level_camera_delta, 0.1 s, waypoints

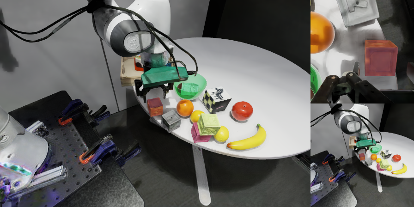R -2 421 442, 1 100 0, -96 1 -27, 76. Camera 493, 0 71 70, 100 0 0

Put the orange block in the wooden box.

R506526503500501501499
